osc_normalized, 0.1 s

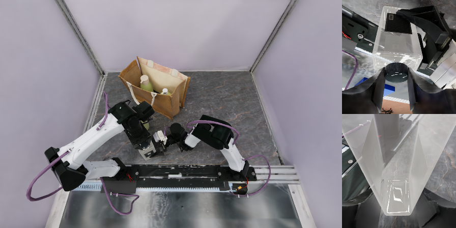R 109 152 46, -44 90 -5, 90 44 0, 45. L 108 161 180, 1 0 -100, 57 -82 0, 34. Camera -114 19 864, 49 2 -87, 0 -100 -2

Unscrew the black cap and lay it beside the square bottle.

[0.000, 0.000, 0.000, 0.000, 0.000, 0.000, 1.00, 0.000, -0.001, 0.044, -0.030, -0.015, 0.033, 1.00]
